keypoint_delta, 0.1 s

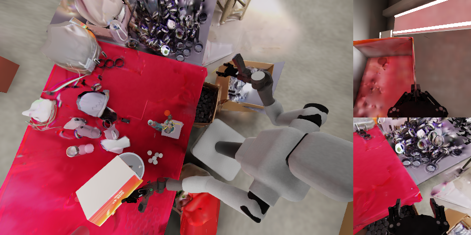R 302 924 453, -60 59 55, 68 1 73, 70. L -293 847 -343, -69 -72 -10, 70 -62 -36, 3. Camera 1119, 0 99 13, 100 0 0

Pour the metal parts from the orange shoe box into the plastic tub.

R500500500500501500500500500 L500500499497502502503497499
